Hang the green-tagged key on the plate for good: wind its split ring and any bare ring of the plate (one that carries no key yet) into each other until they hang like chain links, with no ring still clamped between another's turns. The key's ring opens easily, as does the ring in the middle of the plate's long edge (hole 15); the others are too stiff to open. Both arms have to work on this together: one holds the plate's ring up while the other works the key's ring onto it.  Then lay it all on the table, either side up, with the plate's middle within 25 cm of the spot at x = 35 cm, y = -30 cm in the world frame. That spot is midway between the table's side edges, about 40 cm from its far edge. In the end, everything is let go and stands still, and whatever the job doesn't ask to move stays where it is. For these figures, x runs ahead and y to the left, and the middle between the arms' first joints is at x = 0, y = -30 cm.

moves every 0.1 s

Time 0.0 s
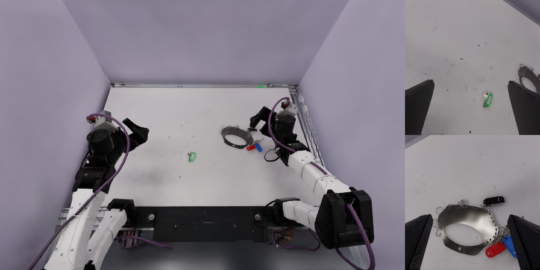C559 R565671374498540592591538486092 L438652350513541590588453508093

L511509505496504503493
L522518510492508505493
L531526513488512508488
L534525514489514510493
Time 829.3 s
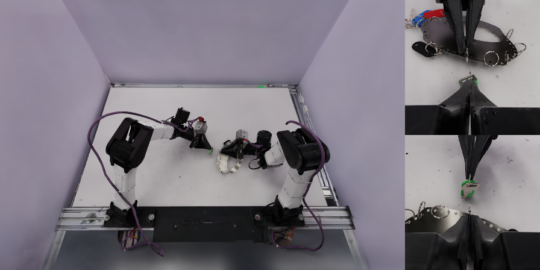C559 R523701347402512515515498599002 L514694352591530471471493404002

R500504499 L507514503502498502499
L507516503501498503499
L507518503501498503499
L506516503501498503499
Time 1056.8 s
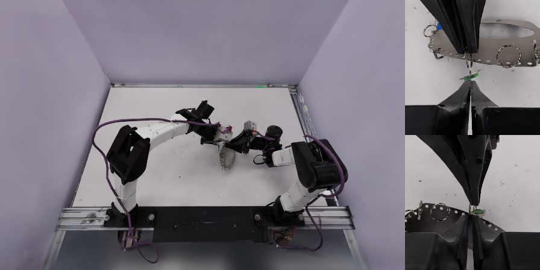C559 R525683346402504517517501598002 L523687352567573490465519408003

R500505498 L507491500501502496497
R500505497 L504494498
R499503498 L503495498
R500502499 L502495499
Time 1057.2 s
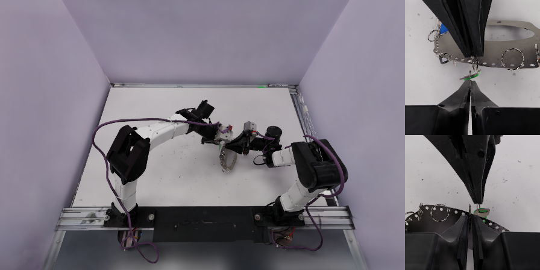C559 R526684346402505517517504598002 L524686351569571489464520409003

L502496500
L501496500
L501496501
L500496501
L500496501
L500497501
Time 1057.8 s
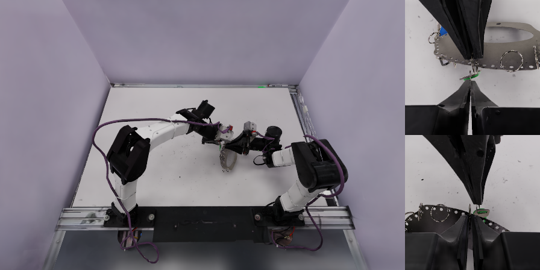C559 R526684346402505517517504598002 L525685351569571488464520409003

L500497501
hold
hold
hold
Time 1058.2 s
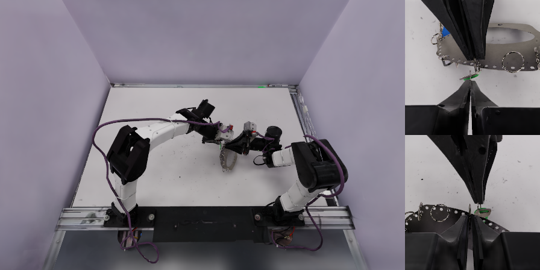C559 R526684346402505517517503598002 L525685352570571489464521409003

L498501499
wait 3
L500501500501497498497
L500501500502495496497
L501502499502494494497
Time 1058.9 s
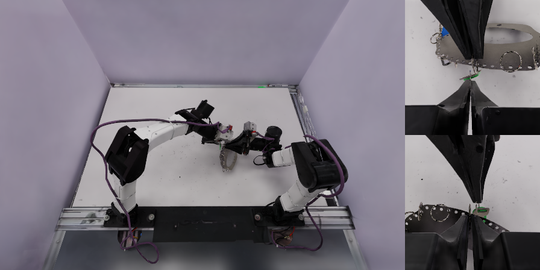C559 R526684346402505517517503598002 L524684351571570490466522409003

L502503500502492493497
L504504503503492492497
L505504504503491492497
L505503505504491492497
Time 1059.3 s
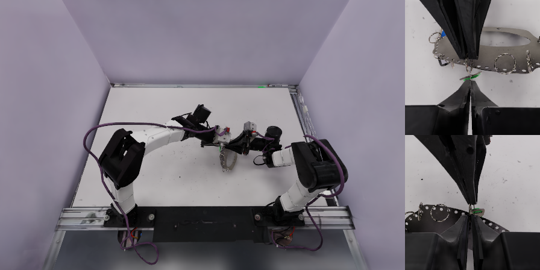C559 R526684346402505517517503598002 L524685349575566494472524407003

L506502506504490491497
L504501507504492493497
L504500508503494495497
L504499508503496497497
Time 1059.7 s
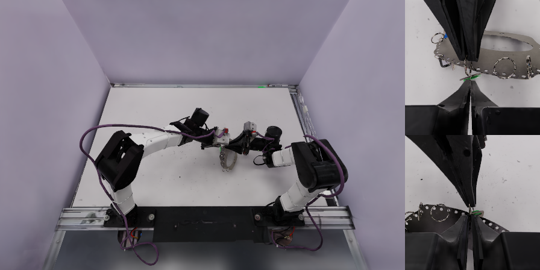C559 R526684346402505518518503598002 L525686349578562499478526406003

L503500507503497498497
L503499507503497498497
L503499507503497498497
L503499506503498498497
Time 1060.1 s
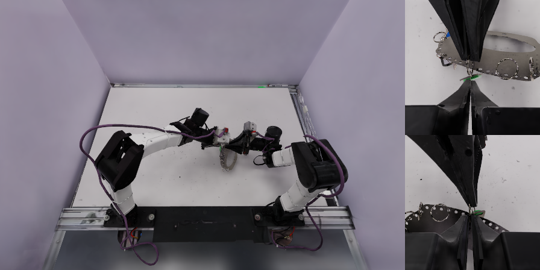C559 R526684346402506518518503598002 L525685350579561501480527406003

L503499505503499498497
L500502501
L498504499
L497504498
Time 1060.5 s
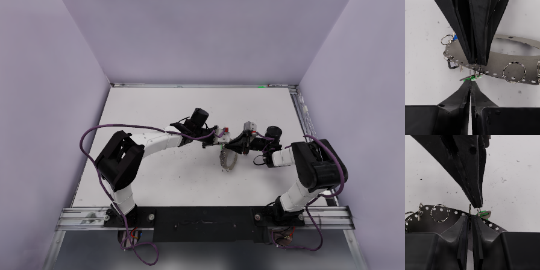C559 R526684346402506518518503598002 L526685352580559503481530406003

L498503498
L498502498
L498502499
L498502498
L498502498
L498502499
L499502499
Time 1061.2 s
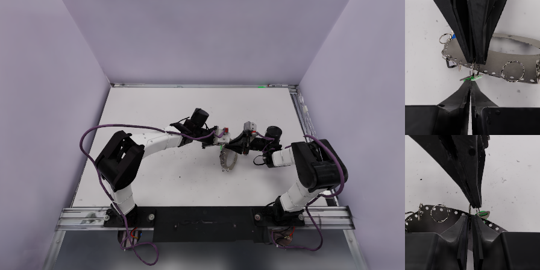C559 R526684346402506518518503598002 L526685351580560503481529406003

hold
hold
hold
hold
R499501500
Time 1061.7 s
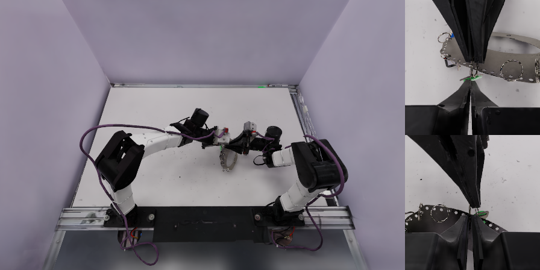C559 R526684346402506518518503598002 L526686351580560502481529406003

R498502501
R498501501
R499500502
R499497502
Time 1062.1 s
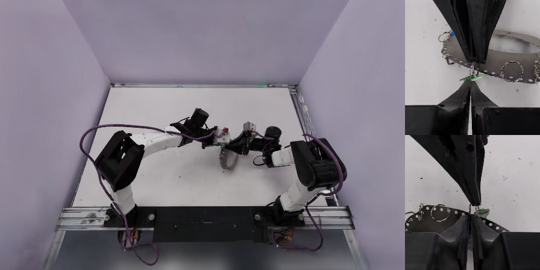C559 R526685346402506518518505598002 L526686351580560502481529406003

R499497502
R499497502
R499497502
R499497502
R499497502
R499497502
R499497502
R499498502
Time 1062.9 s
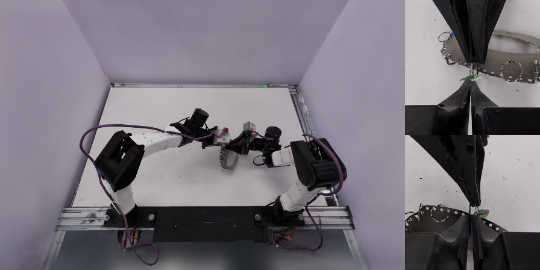C559 R526685346402506518518504598002 L526686351580560502481529406003

R500498502
R500498502
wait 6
R500499503
R500499505
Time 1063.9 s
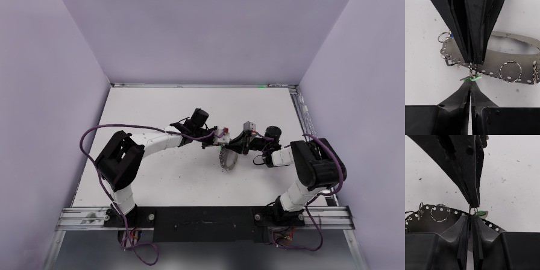C559 R525685346402505518518503598002 L526686351580560502481529406003

R500500504
R500501502
R500503501
R500503501
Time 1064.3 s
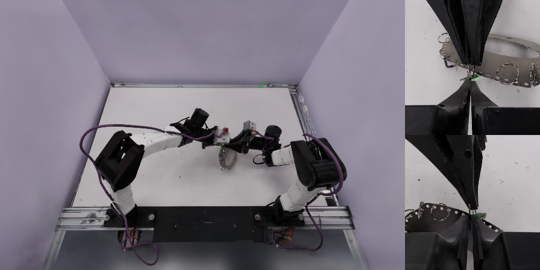C559 R525684347402505518518502598002 L526685351580560503481529406003

R500503501
R500503500
R500503500
R500502499
R500502499
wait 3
R501502500
R501503501
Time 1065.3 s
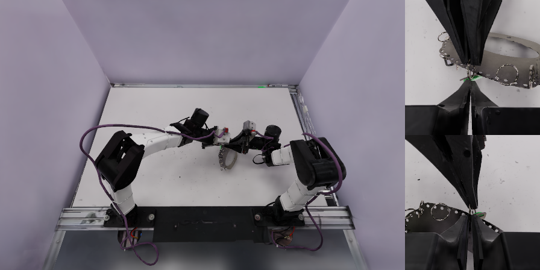C559 R525685347402505517518503598002 L526686351580561503481529406003

R501503501
R501501501
hold
R501498502
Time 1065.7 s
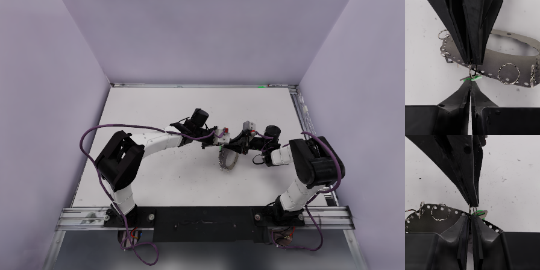C559 R525685347402506517517504598002 L525686351579561503481529406003

R501498502
R501498502
R501498501
R500499501
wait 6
R500499502
R501498503
R501499503
R500499502
L499501498
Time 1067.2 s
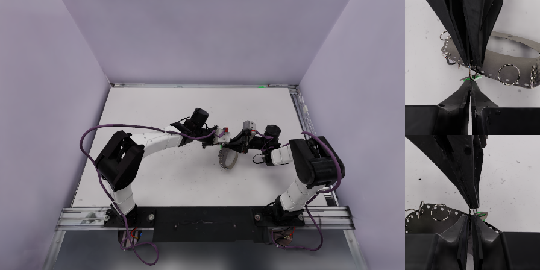C559 R525685347401505516516503599002 L526685352580560503482530406003

L499501498
L499501498
L499501498
L499501498
L500501498
L500501498
L500501498
L499501498
L499501498
hold
R501501501
R501501502 L500501498
R501501502
L500501498
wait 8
R500500502
R501500503
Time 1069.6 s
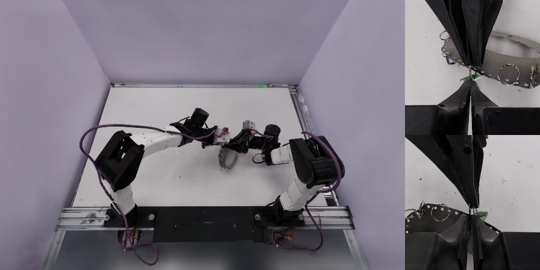C559 R525685347401505516516504599002 L526685352580560503482529406003

R501500503
R501500503
R501500503
R501500503
R501500503
R501499502
R501499502
R501499502
R501499502
R501499502
R501499502
R501499502
R501499502
R501500503
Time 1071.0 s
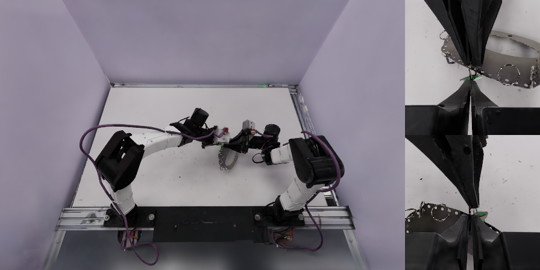C559 R525685348401505515515504599002 L526685352580560504482530406003

R502500503
R502500503
R502500503
R502500503
R502500503
R502500503
R501500502
R501500502 L499501499
R501500502 L499501498
L499501498
L499501499
L499501499
L499501499
L499501499
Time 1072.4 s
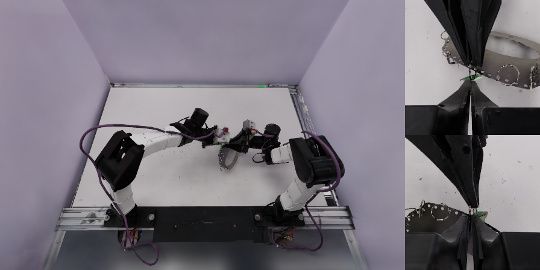C559 R525685348401505515515504599002 L526685352580560504482530406003

R501501502 L499501499
R502501503 L499501499
R502501503
R502501502 L499501499
R502501502 L499501498
R502501502 L499501498
R502501502 L499501498
R502501502 L499501498
R502501502 L499501498
R502501502
R502501502
R502501502
R502501502
R502501502
R502501502
R503501503
R504502503
R503501503
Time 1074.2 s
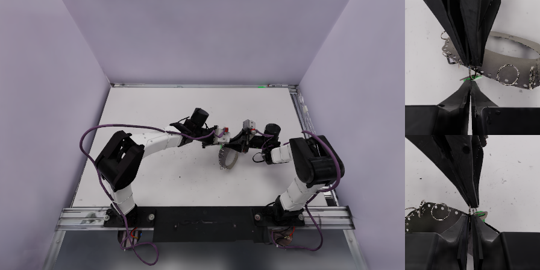C559 R525685348401505514515504599002 L526685352580560504482530407003

R503501503
R503501504
R503501504
R503501504
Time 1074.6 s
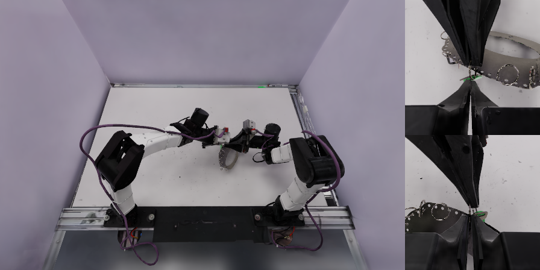C559 R525685348401505514514504599002 L526685352580560504482530407003

R503501504
R503501504
R503501504
R503501504
R503501504
R503501504
R503501504
R503501504
R504501503
R505500503
R505500503
R504500503
R504500503
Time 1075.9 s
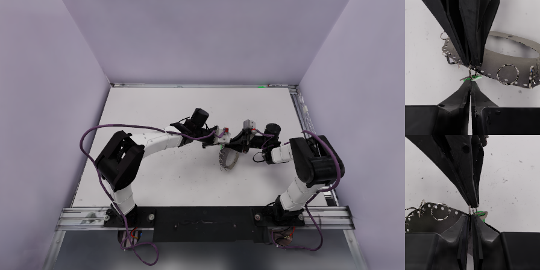C559 R526685348401505514514504599002 L526685352580560503481530407003

R504500504
R504500504
R504500504
R504500504
R504500504 L498501501
R504500504
R504500504
R502500504502503500499
R500499503
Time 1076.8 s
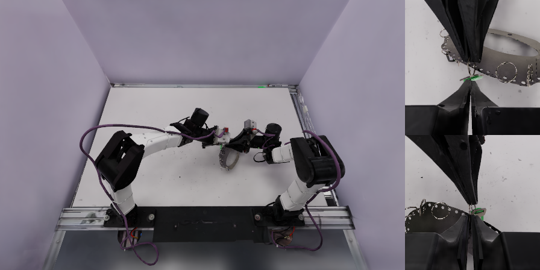C559 R527685348401505514514505599002 L526685352580560503481530406003

R500499503
R501499503
R500499503
R500499503
R500499503
R500499502
R500499502
R500499502
R500499502
R500498502
R499496501
R499496501
R499496501
R499497501
R499496501
R499497501
R499497501
R499497501
R499497501
R499497501
R499497501
R499497501
R499497501
R499497501
R498496501
R498495501
R498495501
R498495501
R498496501
R498495501
R498495501
R498495501
R498495501
R498495501
R498495501
R498495501
R498495501
R498495501
R498495501
R497495501
R496494501
R496494501
R496494501
